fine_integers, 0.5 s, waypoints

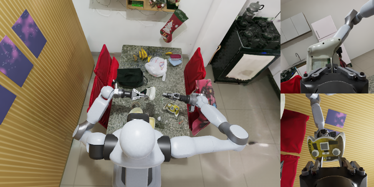R 397 -184 349, 10 98 15, -28 -12 95, 42. L 384 -63 344, -8 -100 -3, -92 8 -39, 3. Camera -154 -4 1306, 50 -1 -86, 2 -100 2
39679,-18416,34895,-1560,18726,21531,4234,38386,-6282,34408,9402,-15464,14262,314

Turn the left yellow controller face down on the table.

43903,-22578,29719,1986,19429,20617,3842,40772,-7187,28987,9893,-18022,12744,0
